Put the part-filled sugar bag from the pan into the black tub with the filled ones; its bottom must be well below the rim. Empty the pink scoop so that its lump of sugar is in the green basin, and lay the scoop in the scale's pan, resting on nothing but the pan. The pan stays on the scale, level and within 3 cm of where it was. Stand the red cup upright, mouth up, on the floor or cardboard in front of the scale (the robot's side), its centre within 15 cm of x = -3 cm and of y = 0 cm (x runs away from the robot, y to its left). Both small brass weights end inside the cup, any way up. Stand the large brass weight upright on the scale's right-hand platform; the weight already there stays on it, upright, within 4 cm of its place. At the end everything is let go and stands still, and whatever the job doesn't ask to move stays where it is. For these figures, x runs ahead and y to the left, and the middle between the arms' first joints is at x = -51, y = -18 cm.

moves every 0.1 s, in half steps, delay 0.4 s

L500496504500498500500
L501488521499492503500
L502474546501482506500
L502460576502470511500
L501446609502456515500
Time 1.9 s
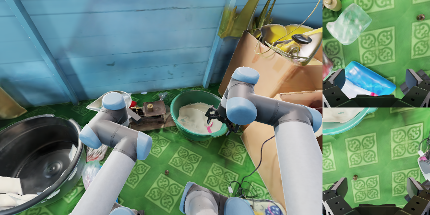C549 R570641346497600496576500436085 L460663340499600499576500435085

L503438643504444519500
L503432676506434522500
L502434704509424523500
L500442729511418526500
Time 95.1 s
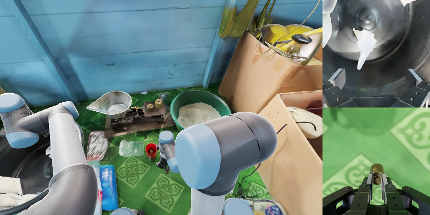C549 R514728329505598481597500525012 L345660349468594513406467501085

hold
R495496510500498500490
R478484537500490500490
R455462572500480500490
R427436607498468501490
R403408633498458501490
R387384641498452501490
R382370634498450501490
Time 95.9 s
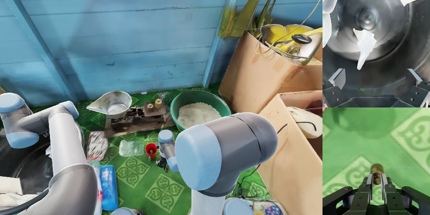C549 R513727331505598482596500526012 L345660349468594513406467501085

R392372615499456498490
R413396585499464498490
R442428554499476498490
R466458530499486498490
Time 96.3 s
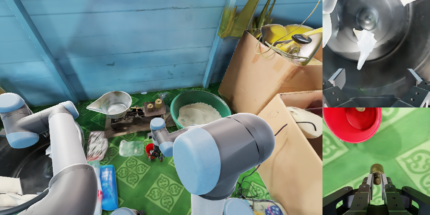C549 R502717346508598483591500541012 L345660349468594513406467501085

R482480513497492499490
R493494504
hold
R499504498
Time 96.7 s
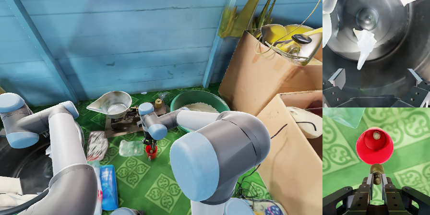C549 R491704358510598485584500555012 L345660349468594513406467501085

R501504497
R501504497
hold
hold
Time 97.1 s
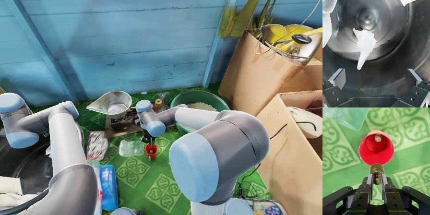C549 R490702359511598484582500557012 L345660349468594513406467501085

hold
hold
hold
R500512500
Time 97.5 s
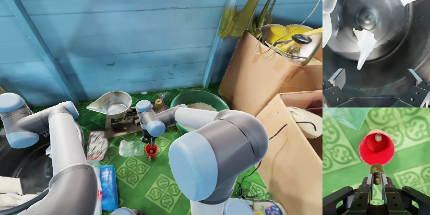C549 R490702359511598484582500557012 L345660349468594513406467501085

R499522498
R499534498
R501540497
R501544497
R501546497
R499546498
R499548498
R499548498
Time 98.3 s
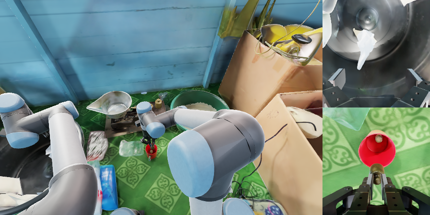C549 R490706359511598484582500557012 L345660349468594513406467501085

R500548500
R500548500
R500548500
R501548497
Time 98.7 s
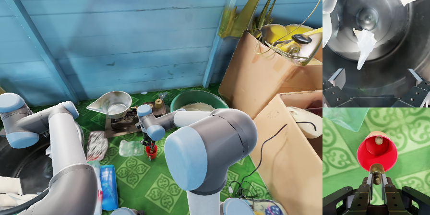C549 R490711359511598484582500557012 L345660349468594513406467501085

R501546497
R501546497
R500546500
R500548500
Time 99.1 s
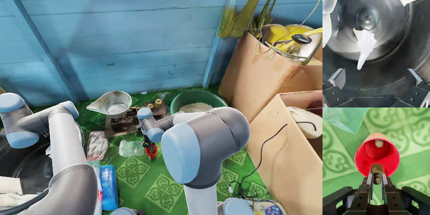C549 R490717359511598484582500557012 L345660349468594513406467501085

R500548500
R500544500
R501538497
R501532497
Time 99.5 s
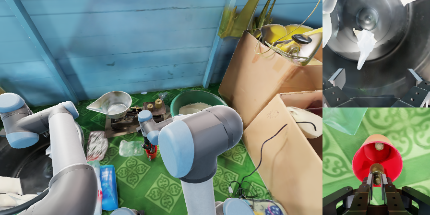C549 R490722359511598484582500557012 L345660349468594513406467501085

R501526497
R502518499
R500512500
R500508500500500500514
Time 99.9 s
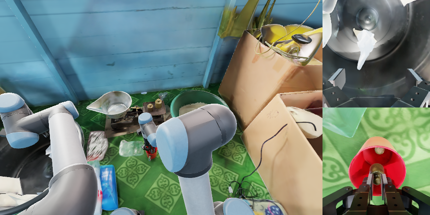C549 R490727359511598484582500557012 L345660349468594513406467501085

R500506500500500500507
R500504500500500500507
R500504500500500500507
hold
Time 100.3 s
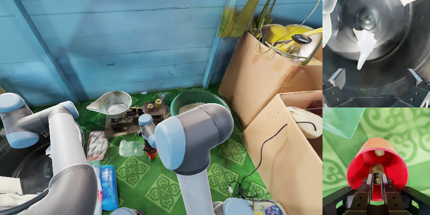C549 R490730359511598484582500557012 L345660349468594513406467501085

hold
R500490500
R500480500
R502470499
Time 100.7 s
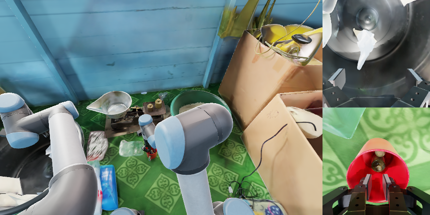C549 R490730359511598484582500557019 L345660349468594513406467501085

R500462500
R498458501
R499454503
R498452504503500501506
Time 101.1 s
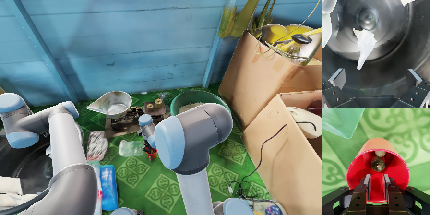C549 R490730358511598483582500557019 L345660349468594513406467501085

R498452504503500501506
R498450504503500501519
R498450504503500501519
R498460504503500501514
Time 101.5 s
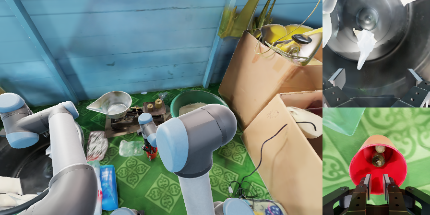C549 R490726358511598483582500557019 L345660349468594513406467501085

R498470504503500501513
R498478504
R499484505
R499488505
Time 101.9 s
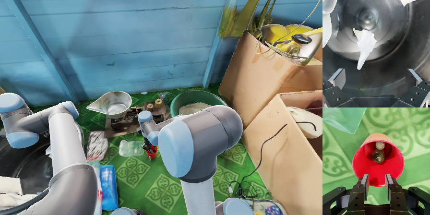C549 R490722358511598483582500557031 L345660349468594513406467501085

R499490505
R498492504
R499494503
R499496503
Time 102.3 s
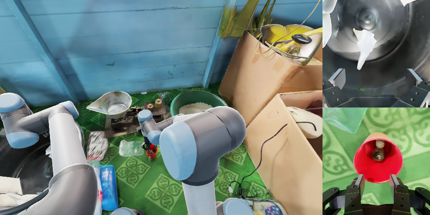C549 R490720358511598484582500557038 L345660349468594513406467501085

hold
hold
hold
hold
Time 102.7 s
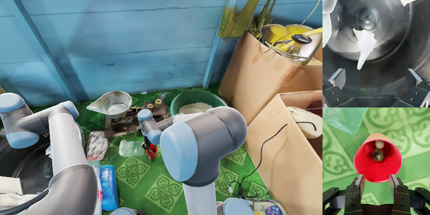C549 R490718358511598484582500557038 L345660349468594513406467501085

hold
R528486527502502496500
R604448591511508487500
R709392664520514471500
R697398652519514474500
R660416618515512479500
R716388626517514471500
R668412592513512476500
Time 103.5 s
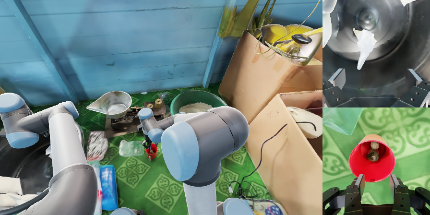C549 R494716362513598486583497556038 L345660349468594513406467501085

R727380606515516467500
R679406576511512475500
R670410565509512476500
R618436541507508484500
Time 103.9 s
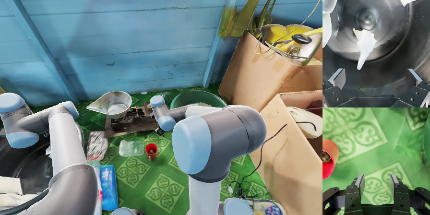C549 R516704379523597493585484551038 L345660349468594513406467501085

R578458525504506491500
R545476513501504495500
R525488506
R514494503
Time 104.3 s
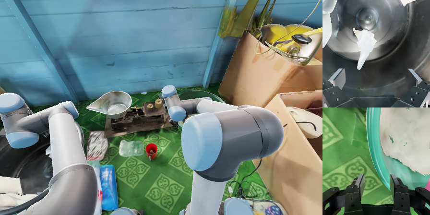C549 R539693390533594496585472545038 L345660349468594513406467501085

R508496502
R504498502
hold
hold
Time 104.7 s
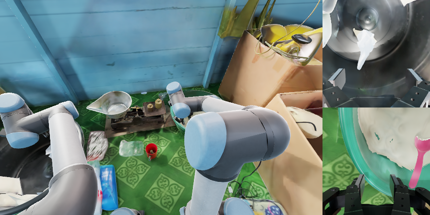C549 R546689392536593496585469543038 L345660349468594513406467501085

hold
R508508502503500498500
R535524512509506495500
R573546524516512488500
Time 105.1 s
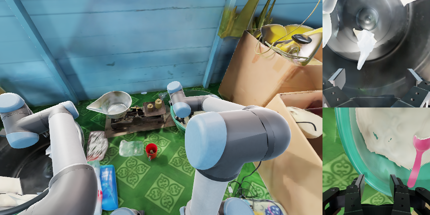C549 R547688392536593496585469543038 L345660349468594513406467501085

R615568531522520482500
R651584530528526476500
R674590521533532473500
R677586507532534471500
R663574495530532472500
R628558488523526479500
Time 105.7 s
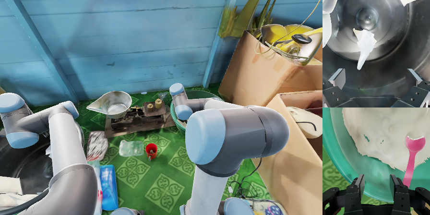C549 R554692395540592501585463537038 L345660349468594513406467501085

R585540486515516486500
R551526488508510490500
R525518492504506495500
R512512493
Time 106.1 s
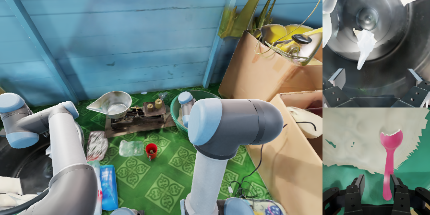C549 R574701398550586507584449520038 L345660349468594513406467501085

R505512492
R501510495
R500510496
R500506496
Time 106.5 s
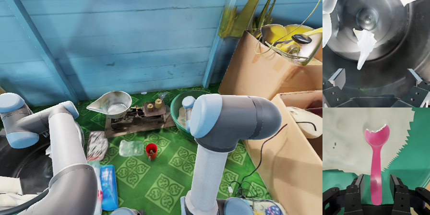C549 R582704397555583509582444513038 L345660349468594513406467501085

R499504498
hold
hold
hold
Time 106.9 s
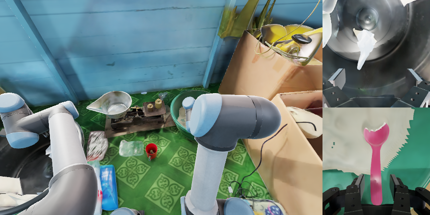C549 R583705397555583508582444512038 L345660349468594513406467501085

hold
R504506502500496500505
R510516501502496499505
R515524502503494498508
R518530503503494498508
R521534504
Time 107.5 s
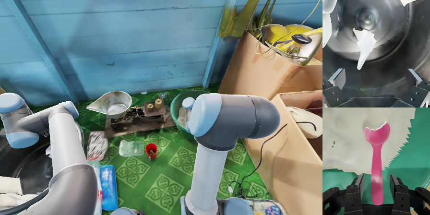C549 R583705396555583508582444512038 L345660349468594513406467501085

R524534504
R524534504
R524534504
R518526503
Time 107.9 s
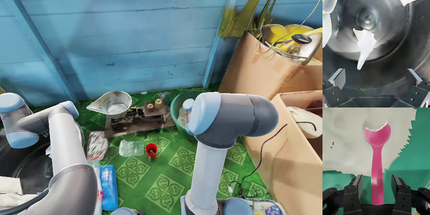C549 R584708397556583510582444513044 L345660349468594513406467501085

R515522502
R513518502
R510516501
R510516501
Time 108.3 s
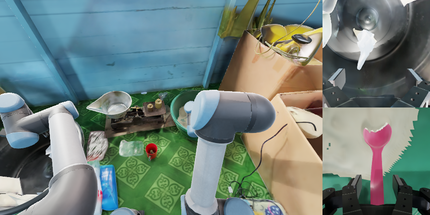C549 R587712397556582511581443514046 L345660349468594513406467501085

R507512500
R504508500
R503506501500500500460
R502504499500500500460
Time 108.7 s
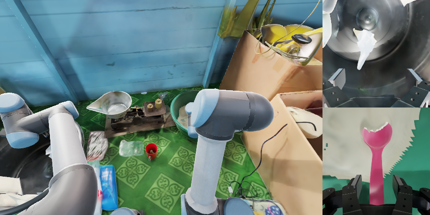C549 R589714397556582511581443514046 L345660349468594513406467501085

R500502500500500500460
hold
R500500500500500500469
R500500500500500500481
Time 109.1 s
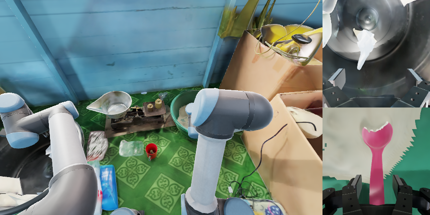C549 R589715397556582511581443514046 L345660349468594513406467501085

R500500500500500500481
R500500500500500500481
hold
hold
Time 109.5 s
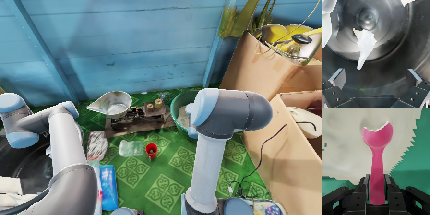C549 R589715397556582511581443514019 L345660349468594513406467501085

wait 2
R500490500
R500480500
R500470500
R500460500
R501454502
R501452502
R500460504
R500470504
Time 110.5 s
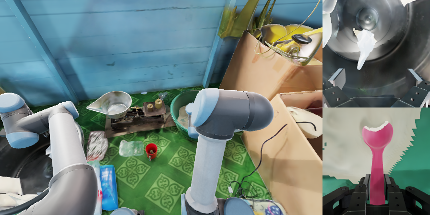C549 R589714397556582510581443514019 L345660349468594513406467501085

R500478504
R500484504
R500488504
R500490504
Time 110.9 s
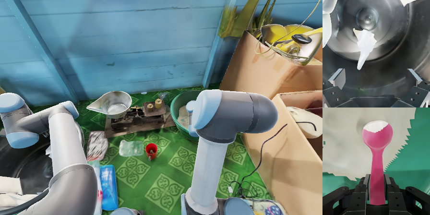C549 R589710397556582510581443514019 L345660349468594513406467501085

R500492504
R500494504
R499496503
hold
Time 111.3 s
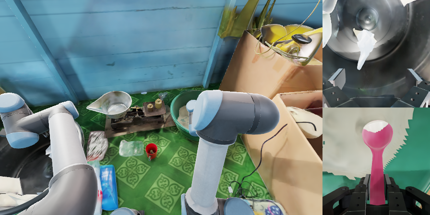C549 R589709397556582510581443514019 L345660349468594513406467501085

hold
hold
hold
R496496505495500496490
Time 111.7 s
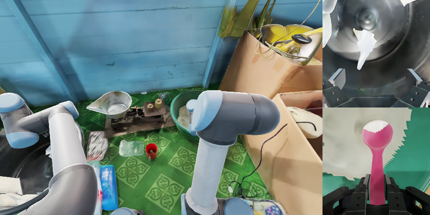C549 R589708397556582511581443514019 L345660349468594513406467501085

R491490512488500491490
R488484519481500488490
R484482524476500484490
R482484525474500483490
R481484526473500482490
R479486527473500482490
R479488527473500482490
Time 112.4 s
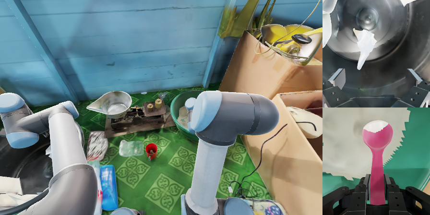C549 R589706399558581508579441516019 L345660349468594513406467501085

R483492522477500486490
R485494521478500487490
R486496520478500487490
R485496518481498488490
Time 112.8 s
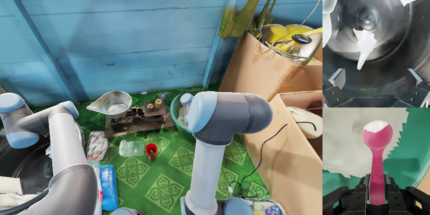C549 R587704402564577499575438522019 L345660349468594513406467501085

R485498518481498488490
R487500517481498488490
R487500517482500490490
R488502514484500489490
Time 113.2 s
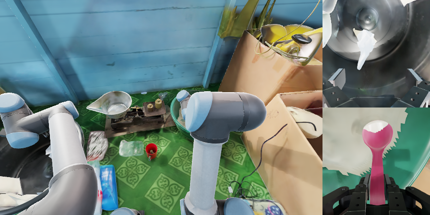C549 R585702405568573492572436527019 L345660349468594513406467501085

R490502511489500493490
R494504506492500495490
R497496502493500497490
R498486501
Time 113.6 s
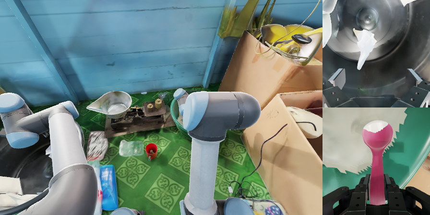C549 R583701407571569488569435532019 L345660349468594513406467501085

R497478499
R497470499
R498474501
R498480501
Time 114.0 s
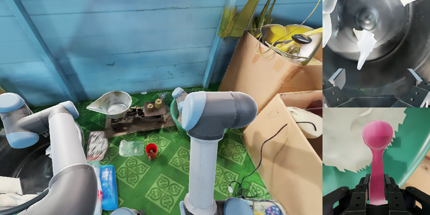C549 R583700408573567485567434535019 L345660349468594513406467501085

R498488501
R500494500
hold
hold
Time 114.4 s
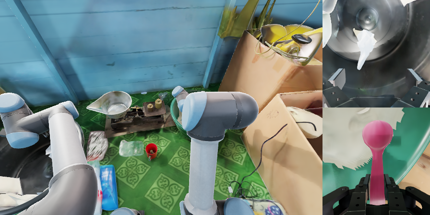C549 R583698408573566484567435536019 L345660349468594513406467501085

hold
hold
hold
hold
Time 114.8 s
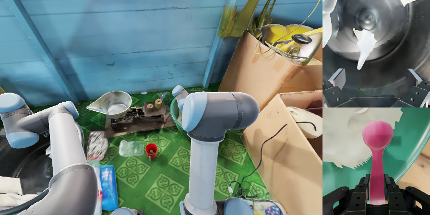C549 R583696408573566484567435536019 L345660349468594513406467501085

R470490509507498503490
R394454529523492514490
R280402546542482531490
R293406544539484530490
R190354540554476547490
R253382525543480540490
R312408513532484530490
R231360492540476546490
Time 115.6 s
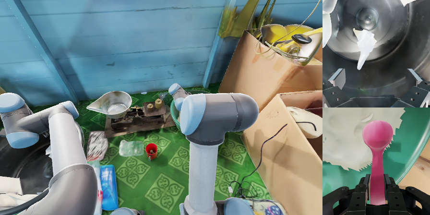C549 R572692411571570492569435533019 L345660349468594513406467501085

R286388487532482537490
R184324453541470557490
R248356454531476547490
R307390460523482538490
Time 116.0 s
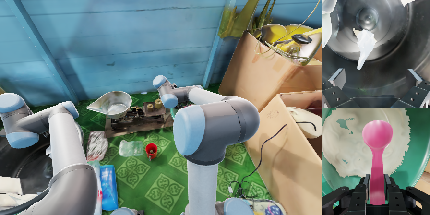C549 R542678415559580511576441528019 L345660349468594513406467501085

R265354425526476547490
R322388437520480537490
R283356407521474546490
R335388424515480536490
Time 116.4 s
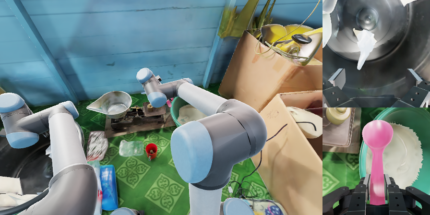C549 R511661412541587528583452528019 L345660349468594513406467501085

R353396427512482532490
R401428448509488523490
R437452466505492516490
R465472481503496510490
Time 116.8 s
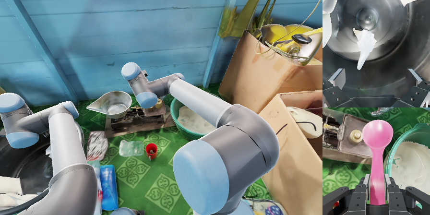C549 R487647404523589539588463531019 L345660349468594513406467501085

R483486491
R491492496
R495496499
R496498500
